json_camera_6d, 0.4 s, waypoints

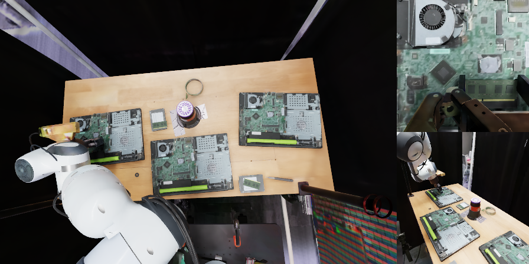R -468 35 869, 4 -21 98, 99 -12 -7, 67. Camera 861, -8 -17 -98
{"arm": {"position": [-0.468, 0.035, 0.869], "rotation": [-0.136, -0.969, -0.205, 0.990, -0.125, -0.068], "gripper": 0.067}}

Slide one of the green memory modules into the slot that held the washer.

{"arm": {"position": [-0.467, 0.036, 0.867], "rotation": [-0.129, -0.971, -0.203, 0.991, -0.118, -0.061], "gripper": 0.050}}
